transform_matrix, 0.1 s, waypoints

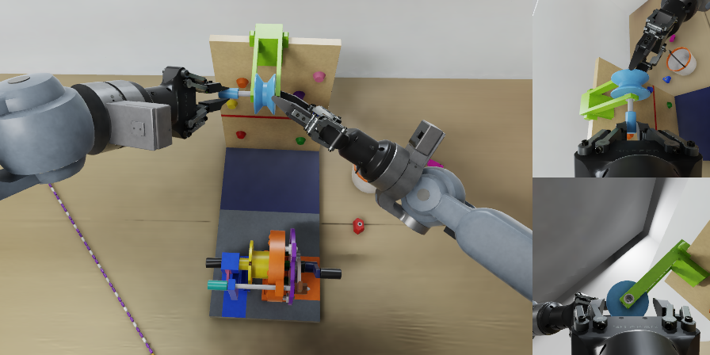R 557 -15 370, 40 85 35, 71 -5 -70, 67. L 559 65 374, 60 -52 -61, -70 2 -71, 14. Camera 152 1 913, 45 0 -90, 0 -100 0
right matrix: 0.578 0.711 0.400 0.557 -0.528 -0.047 0.848 -0.015 0.622 -0.701 0.348 0.370; gripper: 0.067
left matrix: -0.377 -0.704 0.602 0.559 -0.857 0.018 -0.515 0.065 0.352 -0.710 -0.610 0.374; gripper: 0.014

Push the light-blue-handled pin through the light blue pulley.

right matrix: 0.588 0.702 0.401 0.557 -0.525 -0.046 0.850 -0.015 0.616 -0.710 0.341 0.370; gripper: 0.066
left matrix: -0.377 -0.704 0.602 0.557 -0.857 0.018 -0.516 0.055 0.352 -0.710 -0.610 0.376; gripper: 0.000
